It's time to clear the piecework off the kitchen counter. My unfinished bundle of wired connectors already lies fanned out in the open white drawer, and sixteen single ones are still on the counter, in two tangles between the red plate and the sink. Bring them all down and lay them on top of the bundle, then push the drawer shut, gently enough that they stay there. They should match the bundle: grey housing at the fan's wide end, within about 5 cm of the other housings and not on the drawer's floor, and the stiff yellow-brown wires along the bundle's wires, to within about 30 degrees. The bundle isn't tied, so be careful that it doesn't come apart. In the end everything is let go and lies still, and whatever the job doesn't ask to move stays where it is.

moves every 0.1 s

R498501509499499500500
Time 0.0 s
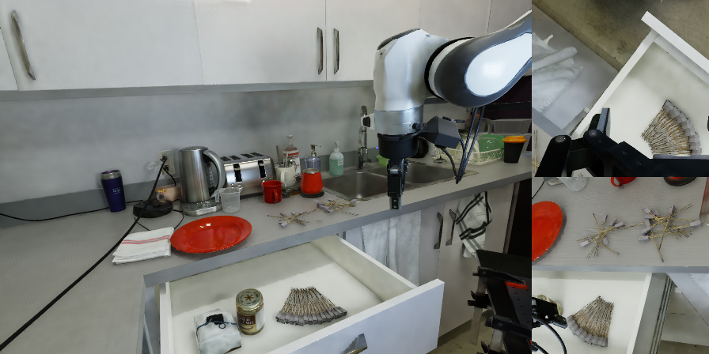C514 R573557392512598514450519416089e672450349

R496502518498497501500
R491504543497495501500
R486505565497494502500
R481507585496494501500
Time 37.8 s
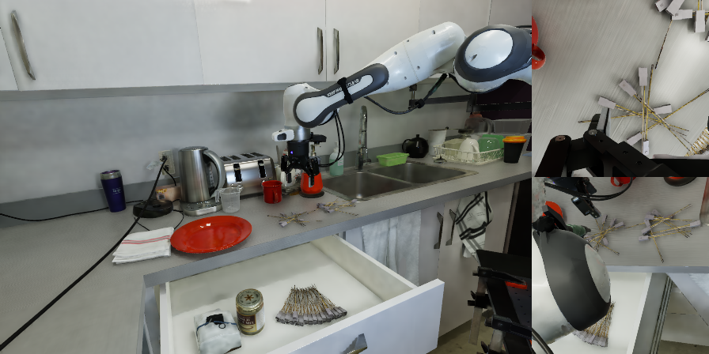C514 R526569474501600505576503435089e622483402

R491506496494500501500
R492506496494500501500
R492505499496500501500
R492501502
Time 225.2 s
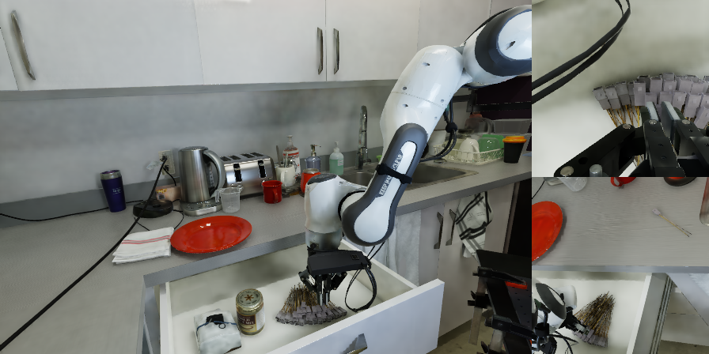C514 R530629399499600499400499490011e610481382

R493508502
R495506502
R498503501
hold
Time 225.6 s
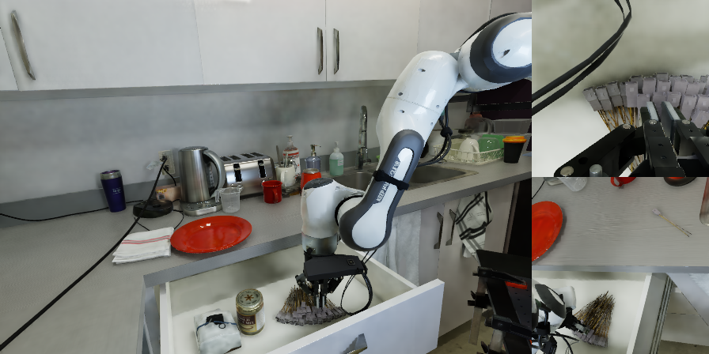C514 R528631399500600500400500490011e608483382

R502498501
R503497500
R503497500
R503497499
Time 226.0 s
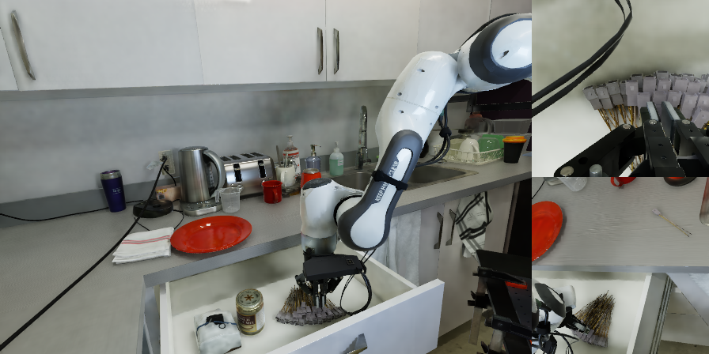C514 R528631400500600500400501490011e608483382

R502497499
R502497499
R502497499
R502497499
R502497499500500500514
R502497499500500500511
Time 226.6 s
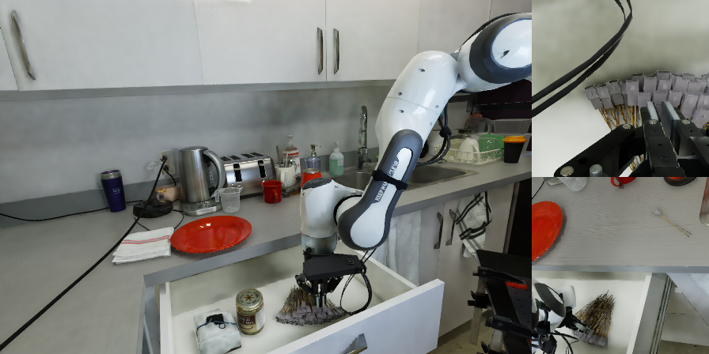C514 R528631400501600500400501490014e608483382

R502496499500500500511
R502495499
R502488499
R503480498
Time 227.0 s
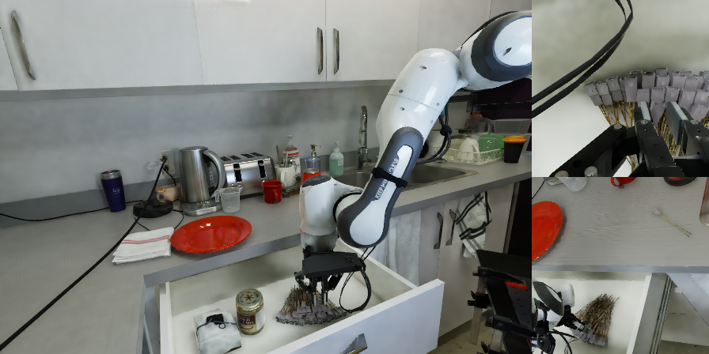C514 R527629400501600501400501490022e609482381

R503460498499496500500
R504442497499492500500
R504423497499486501500
R506411499498481501500
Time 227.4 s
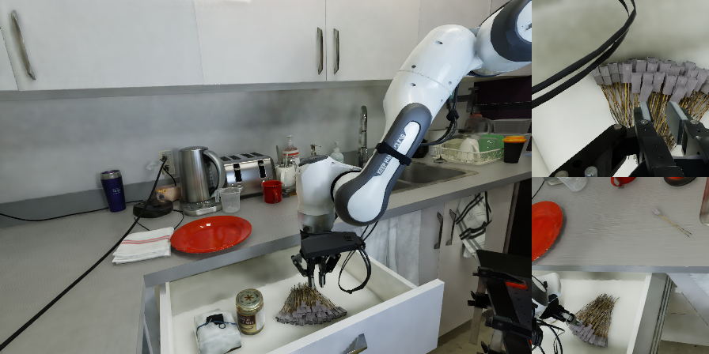C514 R526613400501600502402501482022e615474379

R510408508498478501500
R513410516497476500500
R517424534497474500500
R519437549497473500500
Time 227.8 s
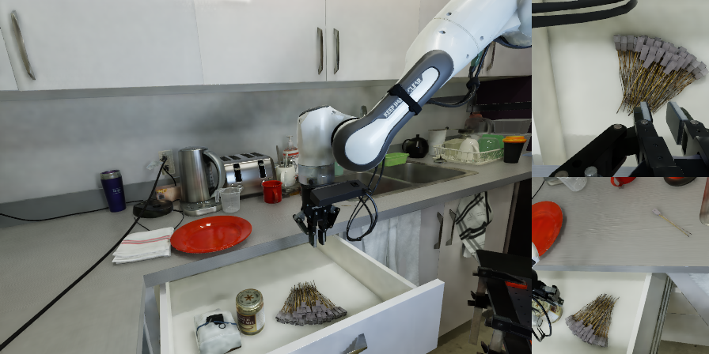C514 R529586408501600503408503460022e629463377

R518459565497472501505
R516475575496471501505
R513491580496471501507
R511500583496471501500
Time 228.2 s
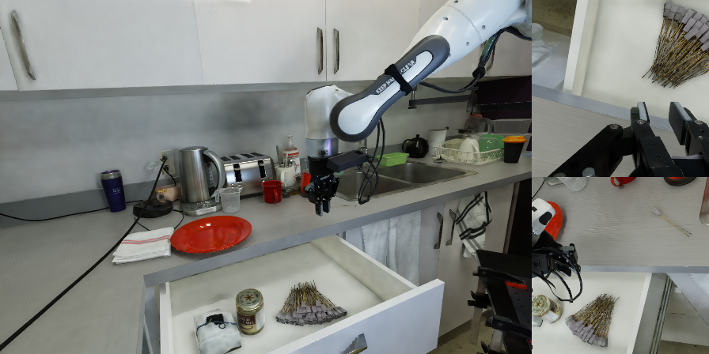C514 R538575431502600504423504436028e635461380

R508506584495471501505
R505509585495470501500
R503510587495471502505
R501511589496472502500
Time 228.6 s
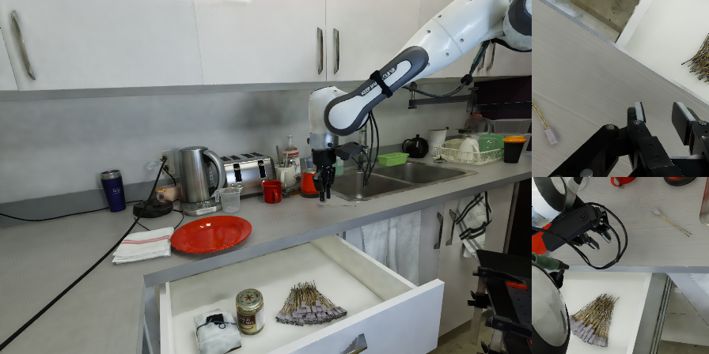C514 R545574457502600503444504417034e635465390

R501514590496473502500
R501517591497474502500
R499526585497475502500
R498534579498476502500
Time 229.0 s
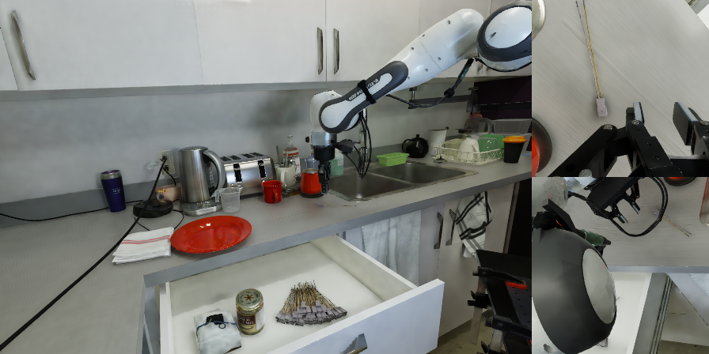C514 R550576481502600501465502406035e633474402

R495542562498483502500
R492547547499489502500
R489542531499493502500
R488535520500495502500
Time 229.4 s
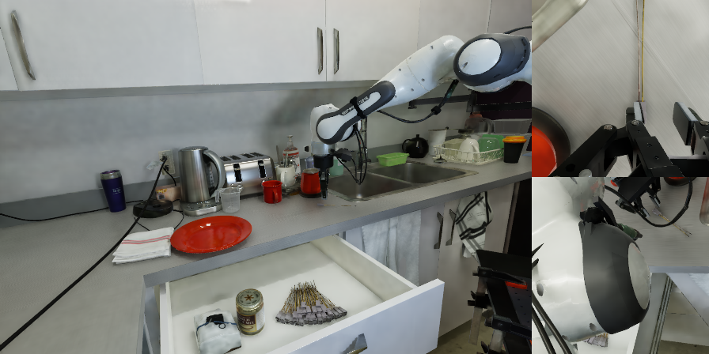C514 R552587492502600499475500403035e630483410

R487522515501496502500
R488514512501497502500
R488509511501497502500
R489508510501497502500
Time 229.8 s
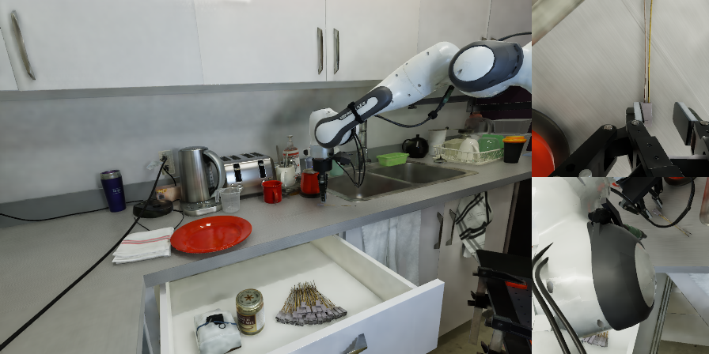C514 R551589493502600499475500403035e629486412

R490508509501497502500
R492509508501498502500
R493509507
R494507506
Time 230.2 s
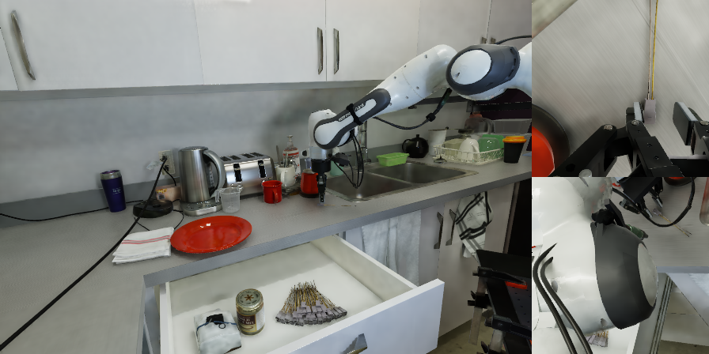C514 R550591494501600499477499403035e629488413

R495504505
R497501503
R498499502
R500498500
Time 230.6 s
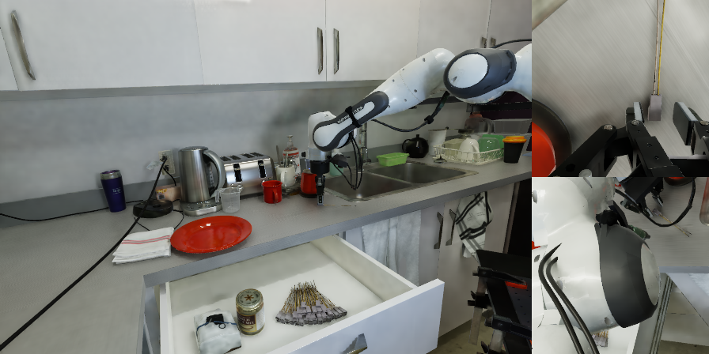C514 R548592496500600500477500403035e628489413

R501498499
R501499499
R502499499
R502499498
R502499498
R502499498
R502499498
R502499498
R502505498
R503510497
R502512497
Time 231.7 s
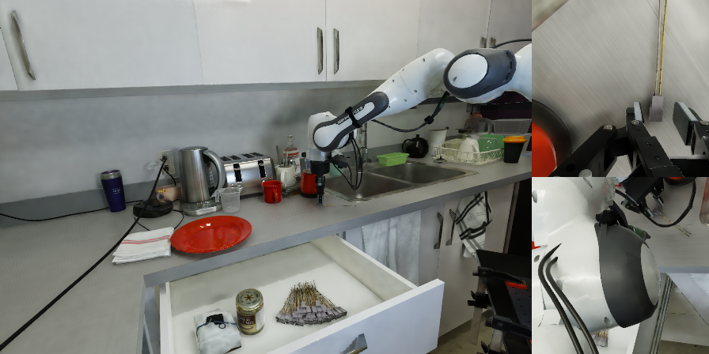C514 R549593496500600500477500403035e628489413

R502512498
R500508499
R499506500
R499504500
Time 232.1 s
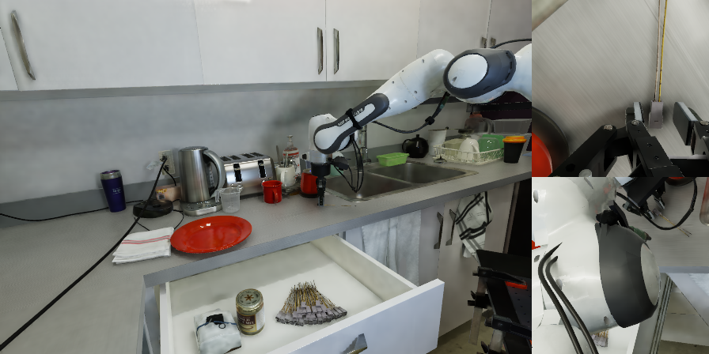C514 R549594495500600500477500403035e628489413

R498504500
R498504500500500500488
R498504500500500500488
R498504500500500500475
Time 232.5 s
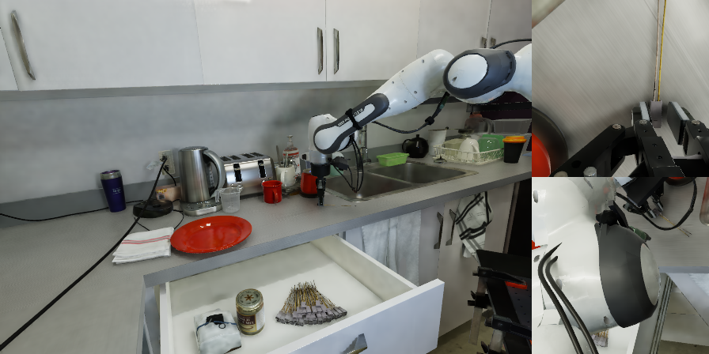C514 R549595495500600500478500403023e628490413

R499504501500500500484
R499503501500500500477
R499501502500500500486
R499497502500500500489
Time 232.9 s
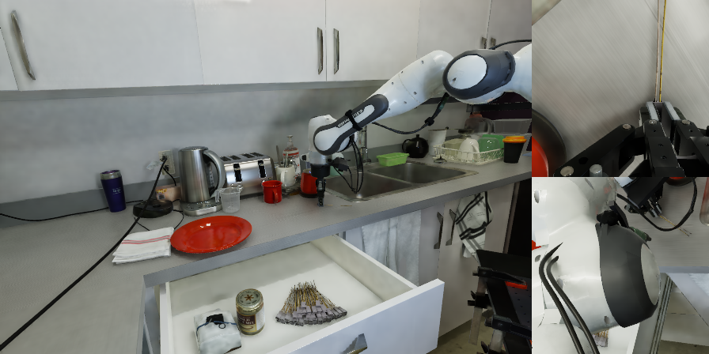C514 R549595495500600500478500403011e628490414

R499493502500500500489
R499482502500500500489
R499472501
R500461500
R502453497
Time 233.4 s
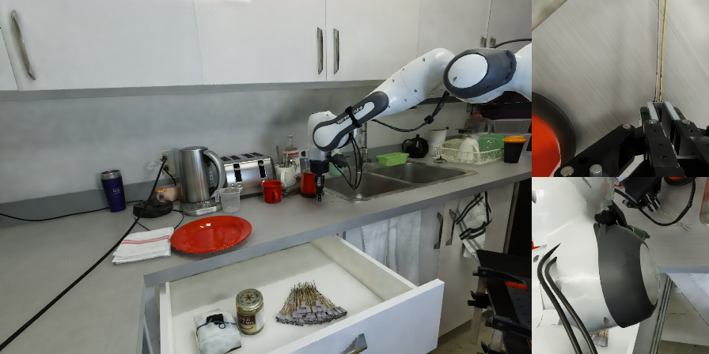C514 R548590497499600502477502403011e628489413

R503457494
R504463492
R503476491497500499490
R503486491497500499490
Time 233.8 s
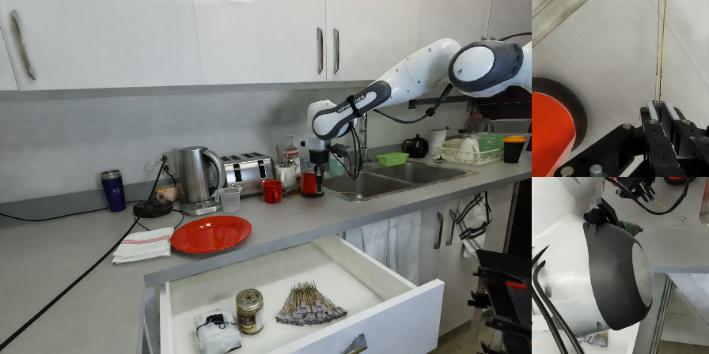C514 R548582498500600503477503403011e629486411

R503491491497500499490
R502493491497500500490
R503493492497500500490
R503493492497500500490
R502493492497500500490
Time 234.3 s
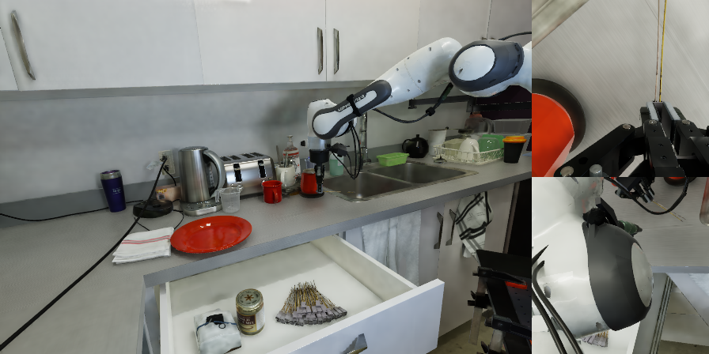C514 R548581497500600502477502403011e629486411

R502493494
R501495496
R502498499
hold
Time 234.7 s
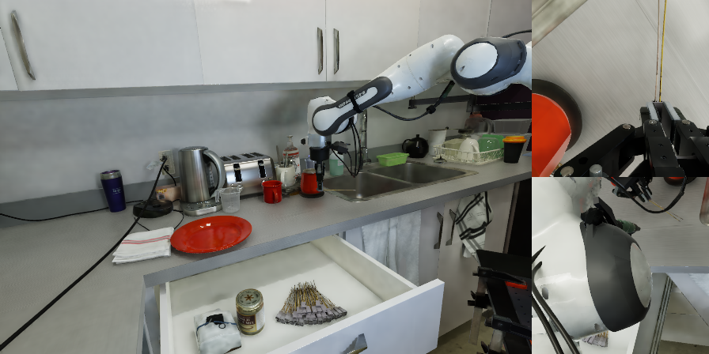C514 R548579496500600500477500403011e629485411

R501502500
R500502499
R500502499
R499502499
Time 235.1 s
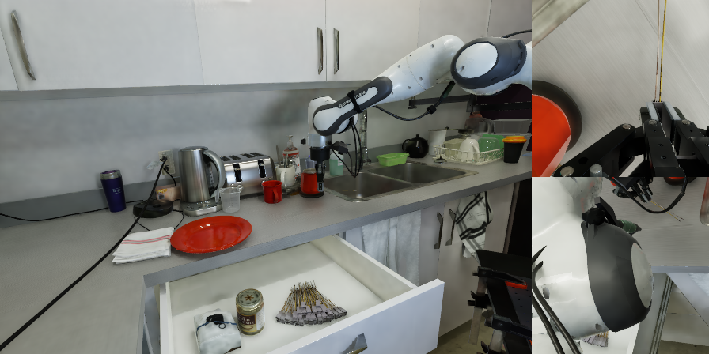C514 R549579495500600500477500403011e630485411

hold
hold
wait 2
R498500492500489500490
R495500484500478500490
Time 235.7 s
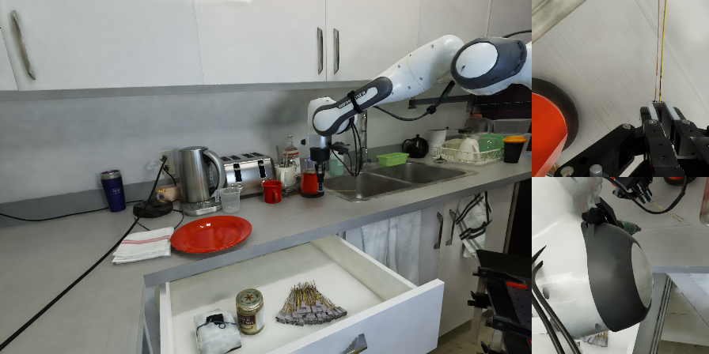C514 R548580494500600499483499402011e630484411

R491500463500468500490
R488499446501462500490
R487497430502457500490
R487496419503454500490
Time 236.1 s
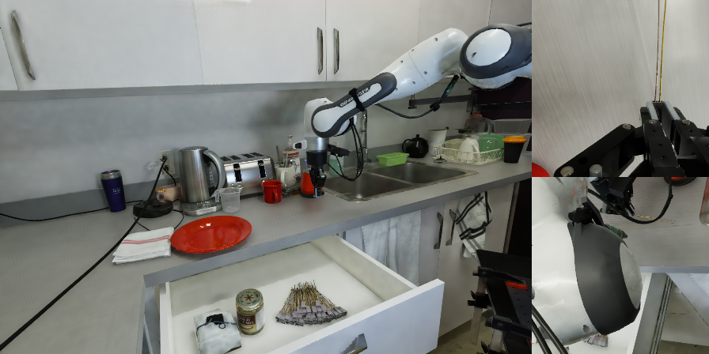C514 R542581478499600496521496402011e631480407

R489496414503451500490
R491496414504449500490
R492497416504449500490
R491498417504449501490
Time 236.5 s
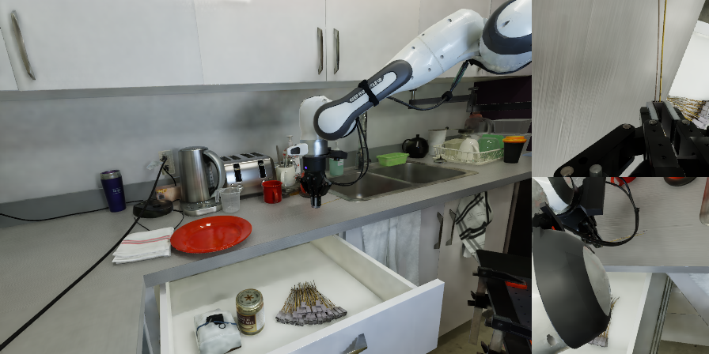C514 R535580450500600494566496425011e633471398

R490498419504450501490
R489498420504450502490
R487498421504453502490
R485499421504455502490
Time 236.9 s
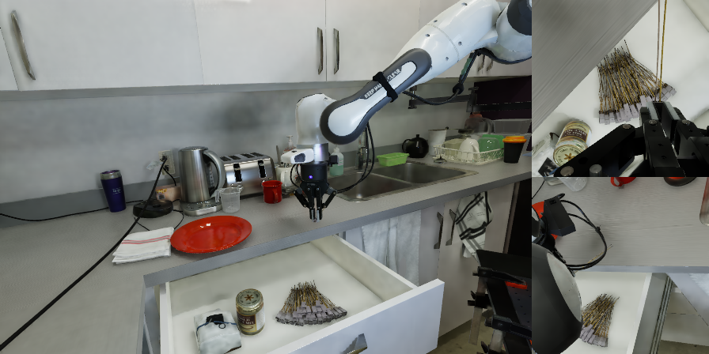C514 R531580422501600494594497467011e633466391

R484506423504460502490
R483514425504465503490
R485536441504477503490
R488556456503487502490
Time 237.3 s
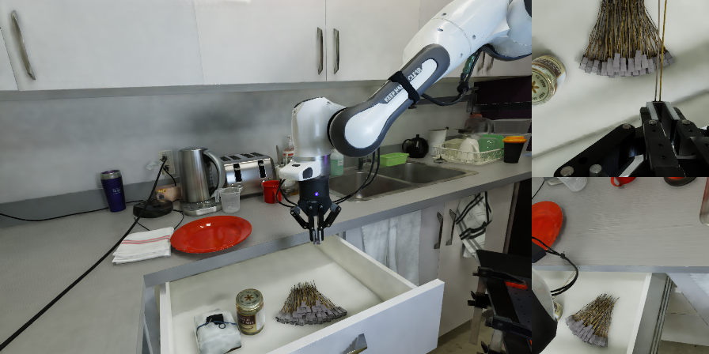C514 R527585398502600496600498499011e630466387

R490576481502494502490
R489590499
R486590514
R482585522
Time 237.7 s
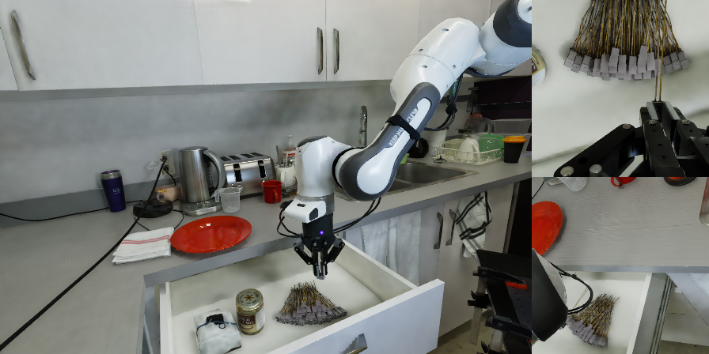C514 R528608395502600496600498504011e622474391

R479571521501502502490
R476558519501502502490
R477543512502502502490
R479532508502502503490
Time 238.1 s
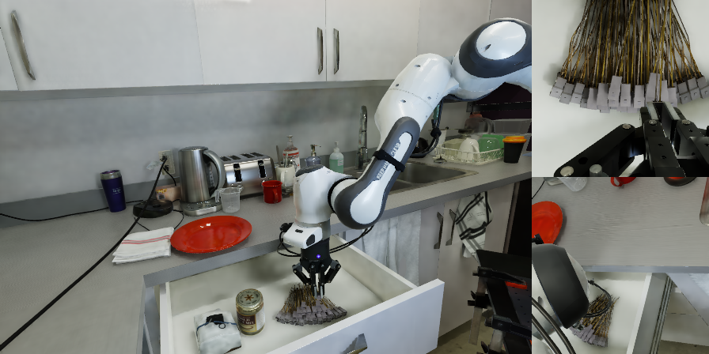C514 R526625399502600495600498503011e616485397

R482523506503501503490
R484518506503501502490
R486514506503501502490
R486512506503502502490
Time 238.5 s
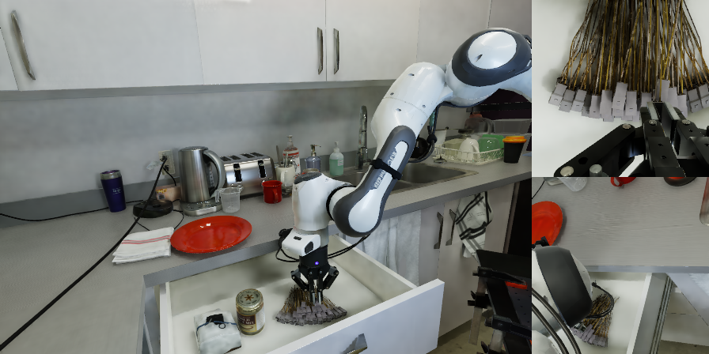C514 R525629399502600495600498503011e614488398

R487510505503502502490
R487508505503501502490
R487507505503501502490
R488507505503501502490
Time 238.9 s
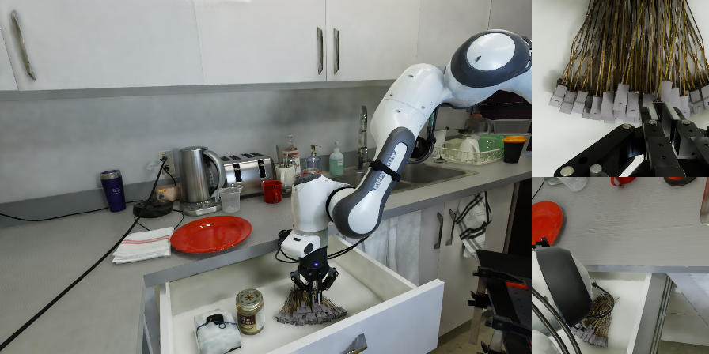C514 R525629399502600495600498503011e613489398

R488507505503501502490
R490506504
R493505502
R496503502
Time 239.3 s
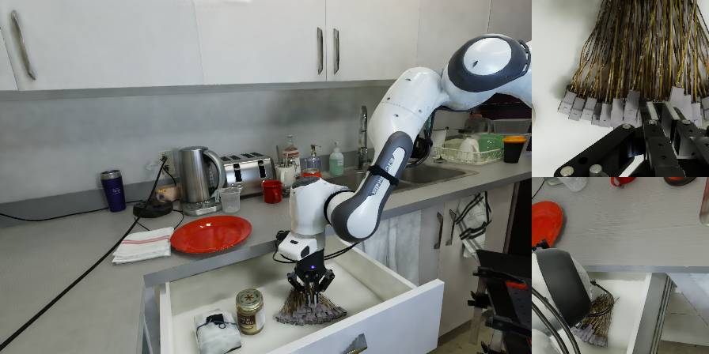C514 R522631400501600497600499502011e611490398

R498500501
R500499501
R501498500
R502498500
R502498500
R502498500
R502499500
R502499500
R502499500
R502499500
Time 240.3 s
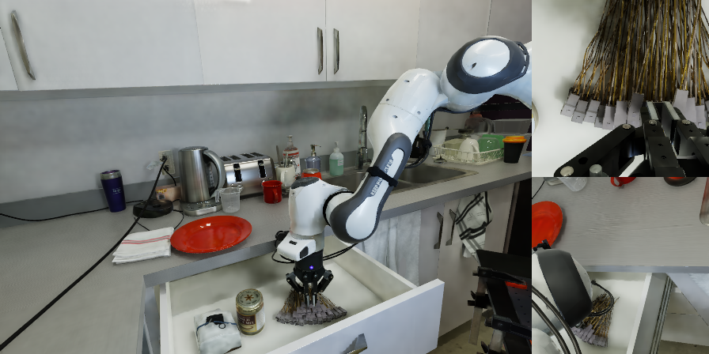C514 R522631401500600498600500502011e611491398

R502498500500500500514
R502498500500500500511
R502496500500500500511
R502495500
